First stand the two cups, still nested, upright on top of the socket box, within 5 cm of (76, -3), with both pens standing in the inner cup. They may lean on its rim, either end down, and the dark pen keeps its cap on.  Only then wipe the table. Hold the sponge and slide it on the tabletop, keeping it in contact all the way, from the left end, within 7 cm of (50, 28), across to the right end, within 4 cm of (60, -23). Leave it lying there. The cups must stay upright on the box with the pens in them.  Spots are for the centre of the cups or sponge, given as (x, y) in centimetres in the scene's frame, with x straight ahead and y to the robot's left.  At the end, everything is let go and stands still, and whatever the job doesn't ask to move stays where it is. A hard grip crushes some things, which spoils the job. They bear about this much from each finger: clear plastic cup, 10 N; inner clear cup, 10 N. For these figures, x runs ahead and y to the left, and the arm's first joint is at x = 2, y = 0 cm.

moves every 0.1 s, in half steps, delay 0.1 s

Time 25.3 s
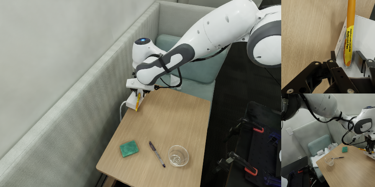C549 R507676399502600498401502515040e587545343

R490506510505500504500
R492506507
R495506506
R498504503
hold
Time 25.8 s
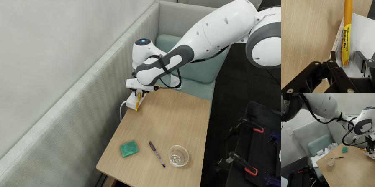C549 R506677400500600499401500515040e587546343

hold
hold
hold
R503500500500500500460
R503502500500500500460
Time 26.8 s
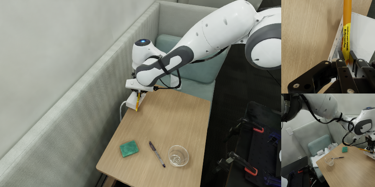C549 R505677401500600500401500515015e586544342

R501502498500500500485
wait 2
R505472494
R510440487504500498490
R524424468512500497490
R541410449519502494490
R558418426523502492490
R574430413524502491490
R584440406527502491490
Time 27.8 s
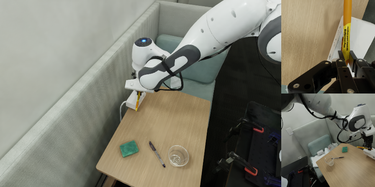C549 R508667393502599514401499516015e585532332

R588446406527504491490
R590448408527504491490
R572456431518504493490
R569456432519504494490
R569456435522504494490
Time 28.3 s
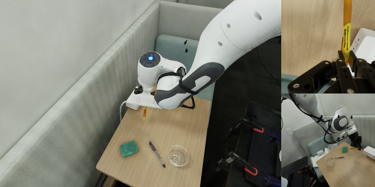C549 R518662380507595531402501518014e584520314

R574456426525502494490
R558462436518502496490
R557464431518502496490
R561462433521502496490
R567462428525504494490
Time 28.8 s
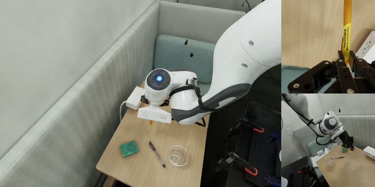C549 R527658368510588546402501520014e585515298

R555468441516502495490
R555470437518502493490
R561468439520504493490
R569464432526504492490
R557470445520504493490
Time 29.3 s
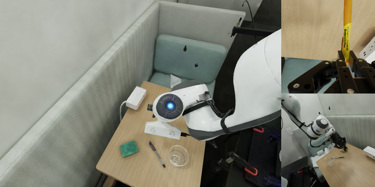C549 R534655358511582556402499521014e588513283

R557474441522504491490
R562474441524506491490
R567474438528506489490
R552478454523504490490
R552480451524502491490
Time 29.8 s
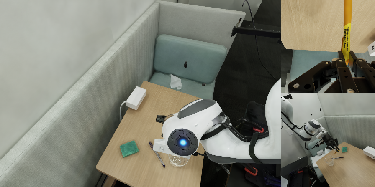C549 R543652343516572568403499523014e595512267

R551480456526502492490
R553478457527504491490
R547480458524502491490
R535482474519502492490
R531486479515502494490
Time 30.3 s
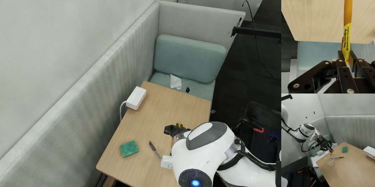C549 R549650335517562576403499523014e599513258

R530488483513504492490
R530488483510504493490
R527490481510504493490
R528492479510504493490
R528492479508504493490
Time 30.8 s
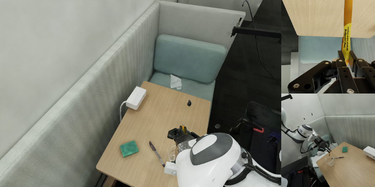C549 R552649333518557580403498523014e602514254

R526494479508504493490
R527494481508506493490
R525494484508506493490
R520494487505506494490e508506486
R516496492504504495490e506504489
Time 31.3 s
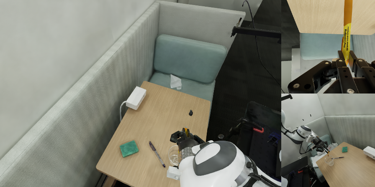C549 R554649330519554582403498524014e603514252

R514494495502504494490
R511492498502504494490
R510492500502504494490
R507492498502502494490
R502494497
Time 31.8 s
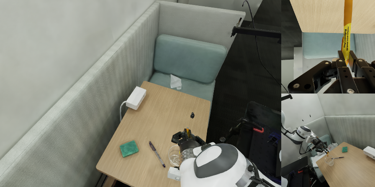C549 R556649330521553582403498526014e603515251

R500496497
R500500497
hold
hold
hold
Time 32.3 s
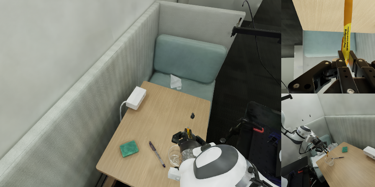C549 R556648329522552582403500525014e603515250

R500530497494500501490
R500560497492500501490
R498584499489500504490
R495594504489500504490
R494588508491500506490
R491572508492500504490
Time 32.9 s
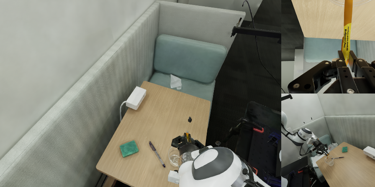C549 R557659328522557579403502526014e599520250

R491560506492500507490
R490552503492500507490e483540490
R493546500492500507490e486536489
R493542500494500505490
R494538501495498504490
